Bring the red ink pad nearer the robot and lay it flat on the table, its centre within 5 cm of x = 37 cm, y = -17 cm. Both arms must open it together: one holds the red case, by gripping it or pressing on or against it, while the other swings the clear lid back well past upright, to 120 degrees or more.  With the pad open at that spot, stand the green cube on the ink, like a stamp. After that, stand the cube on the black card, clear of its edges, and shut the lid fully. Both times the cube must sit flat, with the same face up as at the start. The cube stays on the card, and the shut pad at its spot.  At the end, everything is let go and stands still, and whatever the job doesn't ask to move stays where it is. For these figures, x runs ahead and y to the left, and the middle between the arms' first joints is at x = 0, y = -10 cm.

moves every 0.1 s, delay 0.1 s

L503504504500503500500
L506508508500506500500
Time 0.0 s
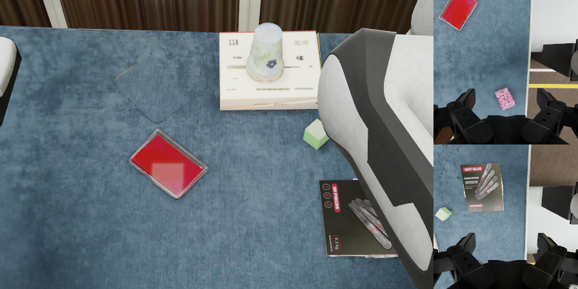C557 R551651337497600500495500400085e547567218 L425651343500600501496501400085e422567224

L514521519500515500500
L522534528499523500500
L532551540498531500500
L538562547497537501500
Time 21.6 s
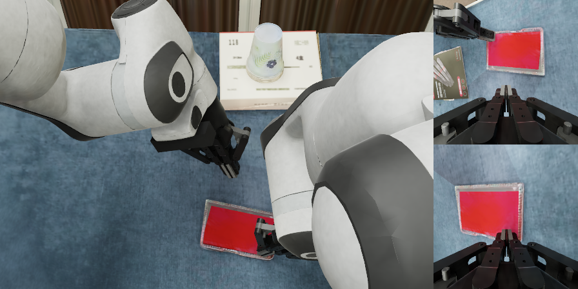C557 R518720341456588517587547482001e539564283 L505703369539590479411542514002e428573307

R500507497 L506507508
R500507497 L505506506
R500501497 L505506506
R500494497 L505506505
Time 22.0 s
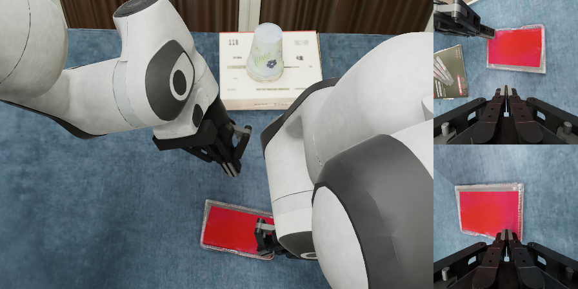C557 R518720341456588517587547482001e539564282 L506704370539589478411543514002e428575309

R502485498499499497540 L504505504
R505475499499500497540 L502503502
R518474505498503495540
R531475508498506494540
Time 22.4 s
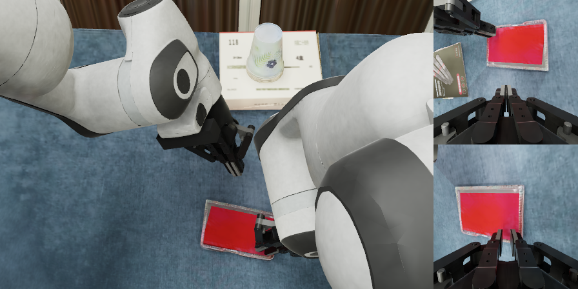C557 R519718342457589515588545482017e540564281 L507706371540589477411543514002e429576311

R530481504498506496540 L499498500
R537486505498508496538 L499498499
R541489505497509495530 L499498499
R545491508496509493522 L499498499
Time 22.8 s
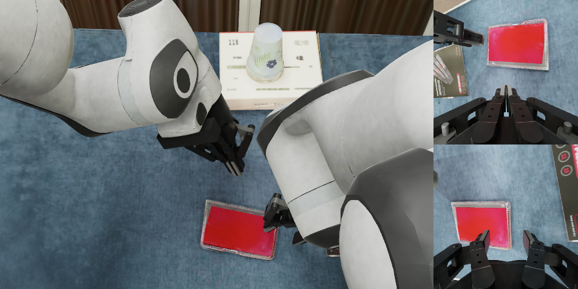C557 R527714346463592514589540476051e543562278 L507706372540589477411544514002e429576311

R542490517496510493513 L499498499
R537490526496511492500 L499498499
R532490533496511492500 L499498499
R524492539496511492500 L499498499
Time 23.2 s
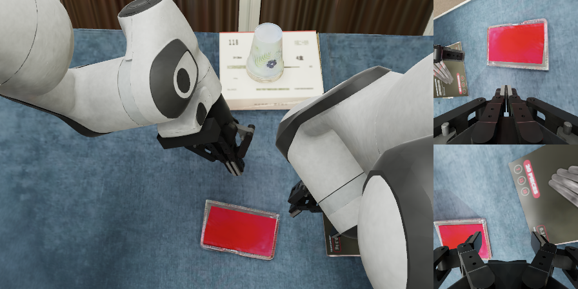C557 R540712352471595513589532466068e545562279 L507706372540589477411544514002e429576311

R519495543495511492500 L499498499
R516498545494511492500 L499499499
R514500547494511492500
R512501548493511493500
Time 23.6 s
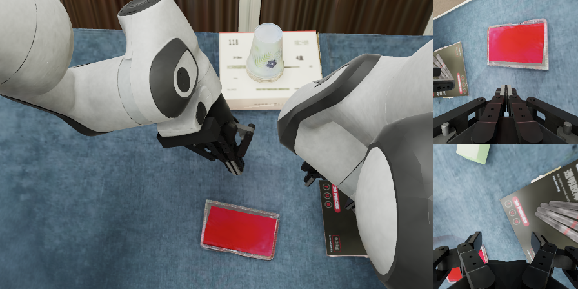C557 R546710364480597512587523456068e546564283 L507705372540589477411544514002e429576311

R510501547493511493500
R505501548493511493500 L499501498
R501500549493511492500 L499501498
R497499547493510493500
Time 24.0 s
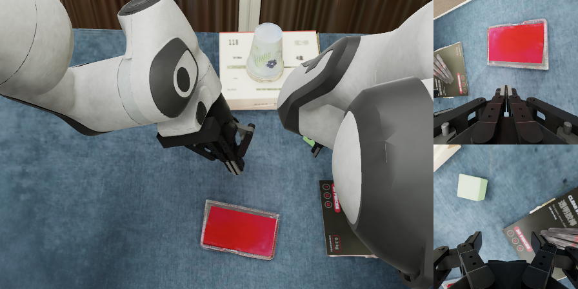C557 R550710378488599508583514446068e544568291 L507705372540589477411543514002e429576311

R494499543494509493500
R492499537495508494500
R493499530495506495500
R494498523496505496500
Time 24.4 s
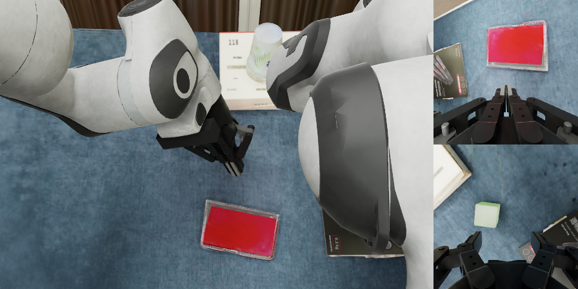C557 R549710390495600504579507439068e540572299 L507705371540589477411543514002e429576311

R496497518496504496500
R497496514497504497500
R497495512497504497500
R497495510497503498500
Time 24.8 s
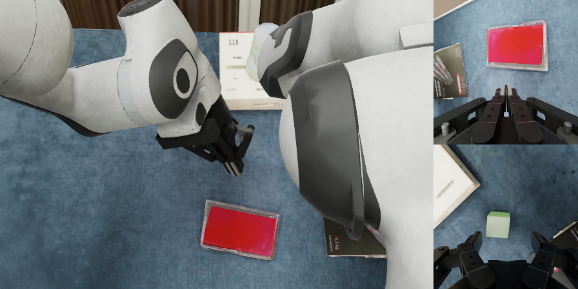C557 R547710396497600502576503436068e538576303 L507705371540589477411543514002e429576310

R497494509497503498500
R498494509498503498500
R498494507498502497500
R499494504498502498500
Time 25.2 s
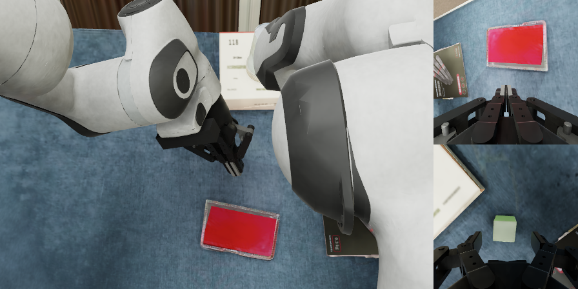C557 R546710399498600501575502434068e537577305 L507705371540589477411543514002e429576310

R500494502
R500494500
R501494499
R501494499
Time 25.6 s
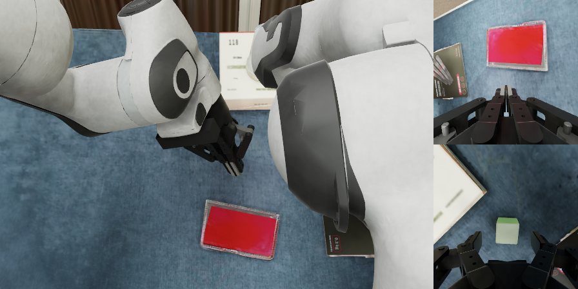C557 R546711400499600501575501433068e536578306 L507705371540589477411543514002e429576310

R500494499
R499495499
R499496499
R499498498
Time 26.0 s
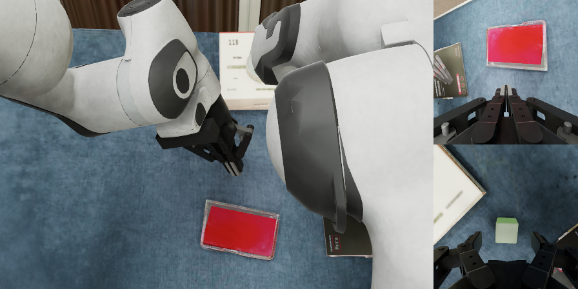C557 R546710400500600499574500433068e536578305 L507705371540589478411543514002e429576310

R500498498
R500498498
R500498498
R500498498
R500498498
R500499498
R500499498
R500500498
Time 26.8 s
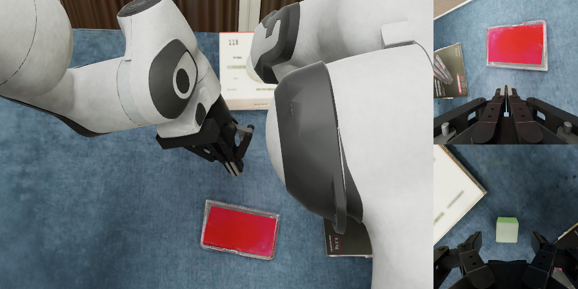C557 R546709400500600499574500433068e536578305 L507705371540589478411543514002e429576310

R500500498
R500501498
R500501498
hold
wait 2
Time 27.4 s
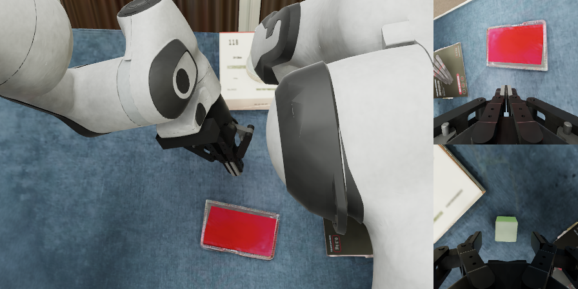C557 R546709400500600499574499433068e536578305 L507705371540589478411543514002e429576310

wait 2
R500505501
R499509500500501500500
R499516500500502500493
R498521501501503500493
R497524503501504500495
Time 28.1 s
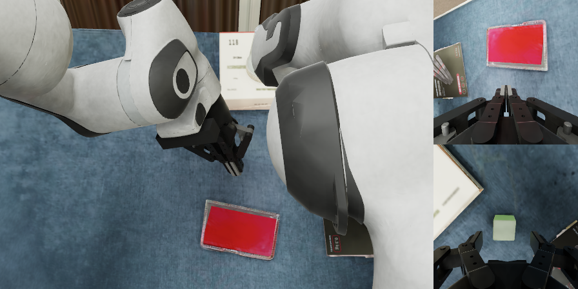C557 R546710398500600498574499432064e536578305 L507705371540589478411543514002e429576310

R498523506502504500500
R498522507502503500500
R499520508502503501500
R498520508502502501500
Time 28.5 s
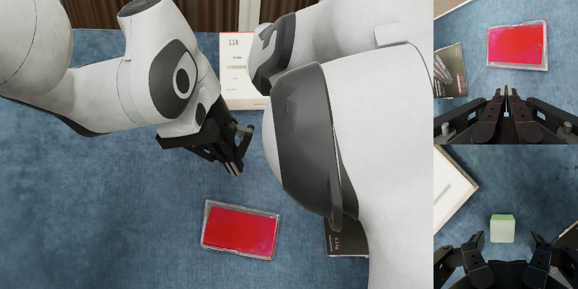C557 R546714397501600498573498431061e535579306 L507705371540589478411543514002e429576310

R498517509502502501500
R498517509502502501500
R498518510502502501500
R498516510502502501500
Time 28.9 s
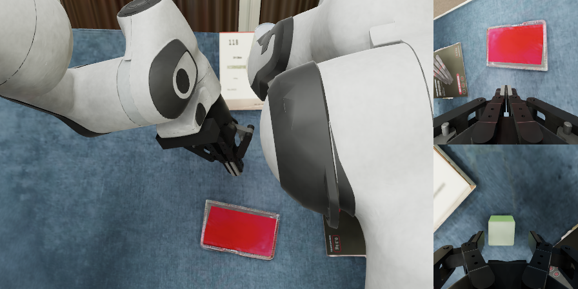C557 R546716397501600497572497431061e535580308 L507705371540589478411543514002e429576310

R498514510502502501500
R498512510502502502500
R498510511503502502460
R498510511503502502460
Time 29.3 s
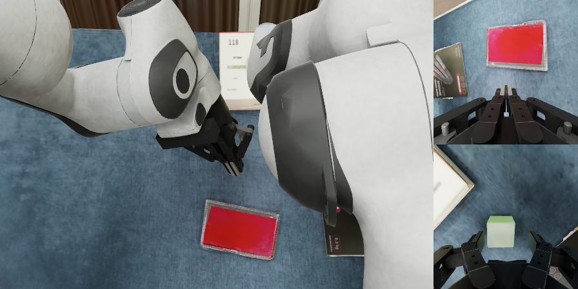C557 R546718397501600497572497431060e534581308 L507705371540589478411543514002e429576310

R498509511502502501460
R499509509501501501460
R499507507501500500460
R500505506501499500468
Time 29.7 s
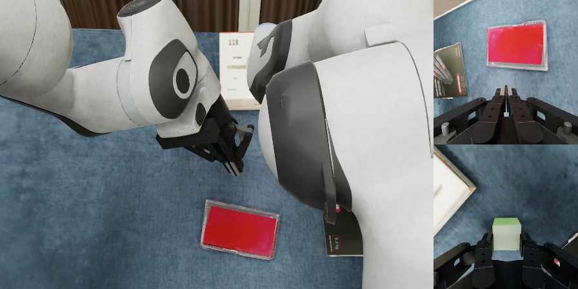C557 R546719398500600499571499429032e535582309 L507705371540589478411543514002e429576310

R500505504500499500468
R500504502500499500468
R500504501
R500504500
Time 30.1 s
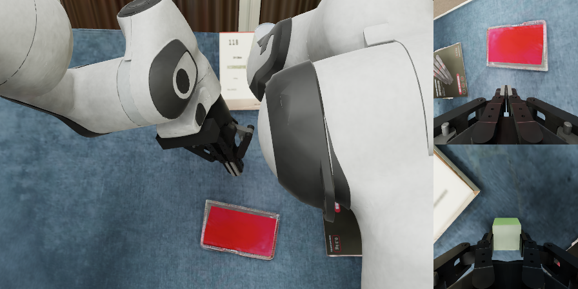C557 R546719400500600500571500429032e535582310 L507705371540589478411543514002e429576310

R500504499
R500504499
R500504499
R501504499
R500504499
R501504499
R501504498
R501504498
R501504498
R501504498
R501504498
R501504498
R501504498
R501504498
R500504498
R501497498 L500494498
R501491498 L499488496
R502483492 L499480497
R503475486499498500490 L497474498
R505475470499496500490 L496476505
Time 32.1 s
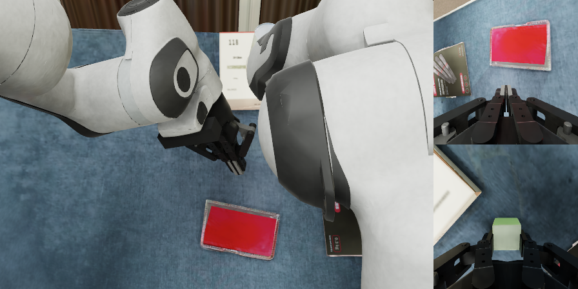C557 R546719400500600500571500430032e535582310 L508703371541588478411544513002e428576310

R508475455499494500490 L496480512
R510478447499493499490 L496485516
R507479439499492499490 L497490520
R503481435500492499490 L497495523
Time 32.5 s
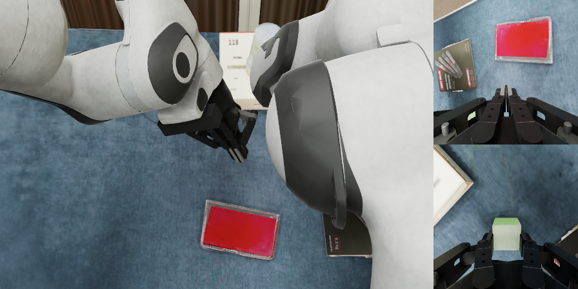C557 R547717394500600500574500433032e536578306 L509698375542588479412545514002e428574309

R499482432500491499490 L497499525498501503499
R497482445500493500490 L498502519498500503499
R493483445500493500490 L499507515498500503499
R491483444501492500490 L500511512498500503499
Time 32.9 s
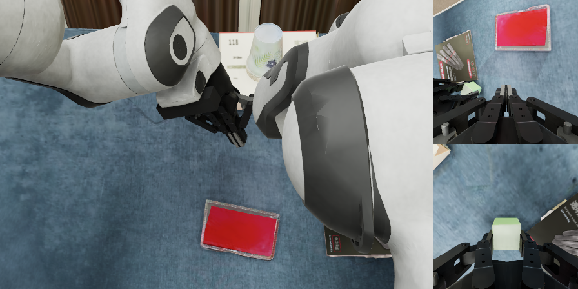C557 R547716381500600499578499437032e538573299 L508697381543588480412546514002e428576311

R489485439501491500490 L500514512498501504499
R491486448500493500490 L500511510498501504499
R489486446500493501490 L500513508498500504499
R487485445500493501490 L499515505498500504499
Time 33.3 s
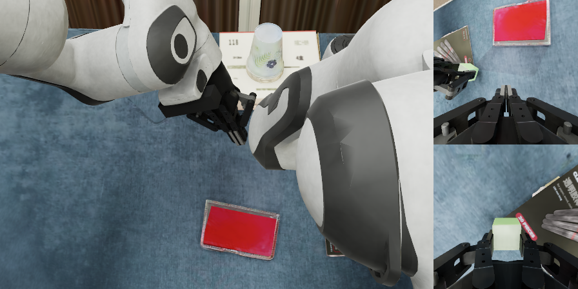C557 R544716370501600499582499442032e539569292 L509700383543588479412546514002e428579314

R485486440501492500490 L498517503498500504499
R474487442501491500490 L498518503499500504499
R464487446501491501490 L498518504500500504499
R461487454501492501490 L499516505500500504499
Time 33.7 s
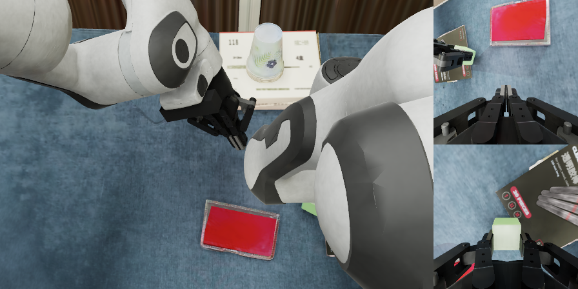C557 R539715359501600499586498449032e541565286 L509704383543588478412546513002e428581316

R456488465500492501490 L499512505500500504499
R454489473500493501490 L499507505501500503499
R453491479500493501490 L498504506501500503499
R452492481500493500490 L498503505501500504499
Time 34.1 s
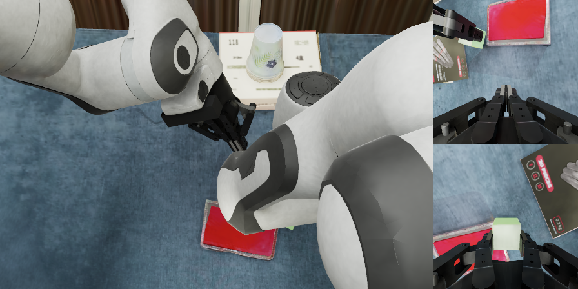C557 R526713353500600499590500456032e540564281 L509706383543588477412546513002e428583318

R454492484500494500490 L498502504501501504499
R459492487500495500490 L498502504501501504499
R473493489500497499490 L498502504500500503499
R482500490499498499490 L499501502
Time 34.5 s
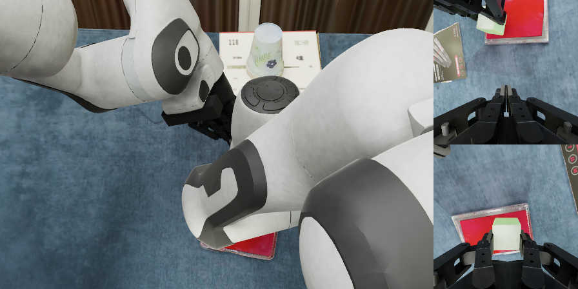C557 R513712352499600501593501463032e537564280 L509707384541589478412544514002e429583318

R487506491
R492507491
R494510492
R496510492
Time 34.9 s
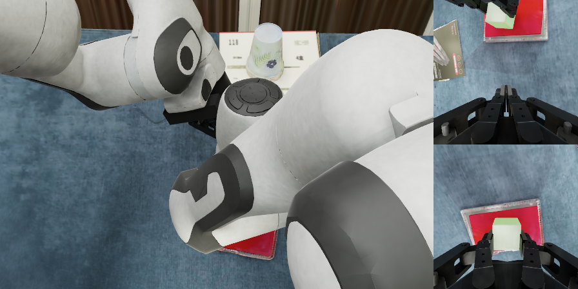C557 R509714351500600500594500465032e535564281 L509707385540589479411543514002e429583318

R497510493
R497508493
R497507493
R498506493
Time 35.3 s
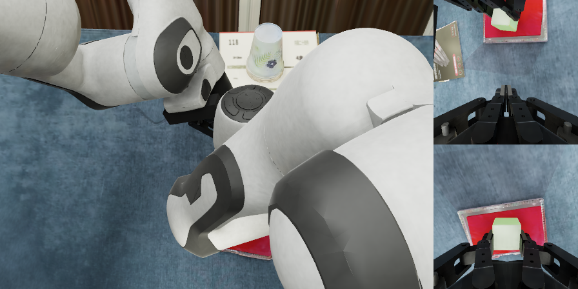C557 R508717351500600500593500464032e533566284 L509707384540589478411543514002e429583318

R498504493
R499503491
R500503489
R500503489500499499526
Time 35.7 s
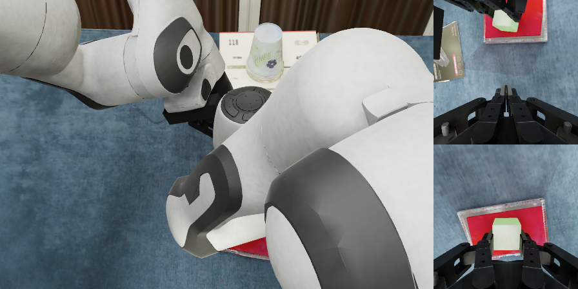C557 R508717351500600500593500464032e533566284 L509707384540589478411543514002e429583318

R500503489500499499526
R500503489500499499526
R501502489499499500518
R501500489499499500510
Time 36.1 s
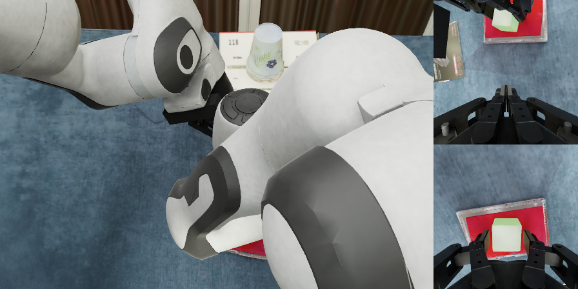C557 R508718351500600500593500464052e532566285 L509707384540589478411543514002e429583318

R500498490
R501497492
R501496494
R501495497
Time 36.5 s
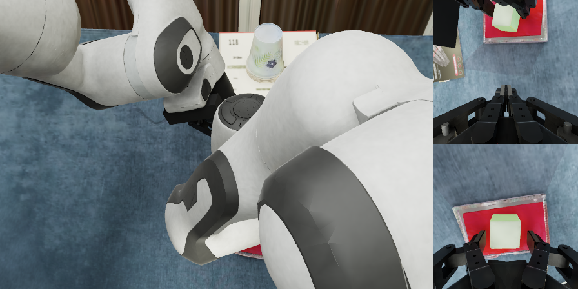C557 R508720349501600499594499465057e532566285 L509707384540589478411543514002e429583318

R501494499
R501495500
R501496500
R501499500
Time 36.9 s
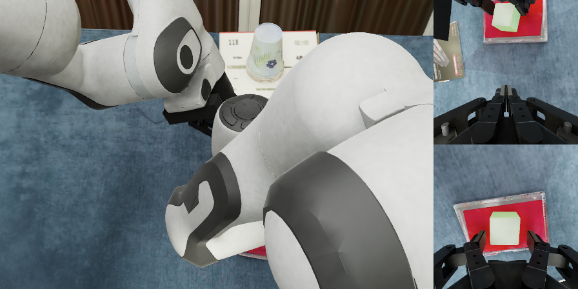C557 R508718349500600500594500465057e533566284 L509707384540589478411543514002e429583318

R502500500
R502501500
hold
hold
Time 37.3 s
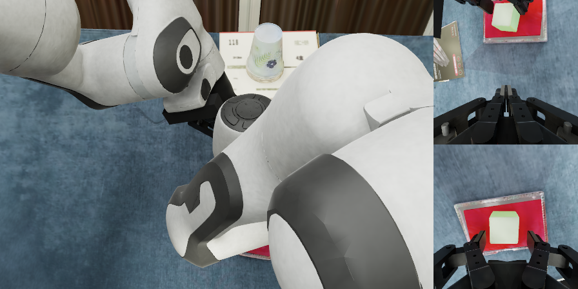C557 R508718348500600500593500464057e533565283 L508707384540589478411543513002e429583318

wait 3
R501501503
R502501506
R503501509
R503501512
R502501511500500499460
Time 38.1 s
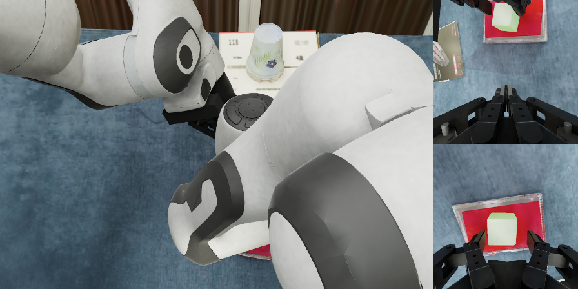C557 R509718349500600500594500465057e533565283 L508707384540589478411543513002e429583318

R500502510500500499460
R500502508500500499460
R500503506499500499460
R500503506499500499464
